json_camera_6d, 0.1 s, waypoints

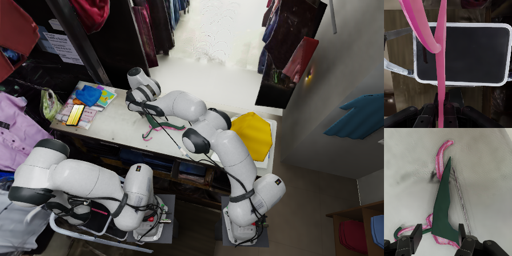R -267 -95 1301, 2 50 87, 74 -59 32, 56. L -624 477 1250, 0 51 86, 29 -83 48, 9. Camera 1184, -1 -50 -87
{"right": {"position": [-0.267, -0.095, 1.301], "rotation": [-0.668, -0.639, 0.382, 0.744, -0.589, 0.317], "gripper": 0.056}, "left": {"position": [-0.624, 0.477, 1.250], "rotation": [-0.956, -0.251, 0.151, 0.293, -0.826, 0.482], "gripper": 0.009}}

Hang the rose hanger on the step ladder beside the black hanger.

{"right": {"position": [-0.268, -0.095, 1.301], "rotation": [-0.667, -0.640, 0.382, 0.745, -0.586, 0.318], "gripper": 0.057}, "left": {"position": [-0.635, 0.485, 1.284], "rotation": [-0.952, -0.282, 0.119, 0.304, -0.830, 0.468], "gripper": 0.000}}
